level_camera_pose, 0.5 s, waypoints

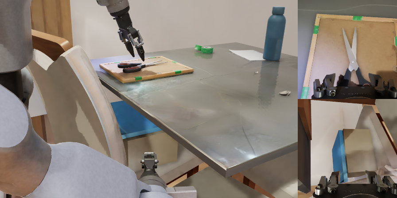R -1 466 712, -2 26 97, 0 97 -26, 50. L -39 267 1102, 32 93 21, 54 0 -84, 68. Camera 319, 0 36 93, 100 0 0
R500617428498526597500597474050 L490567525532593521554500416068

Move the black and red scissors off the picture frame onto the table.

L492570525531593521555500416067
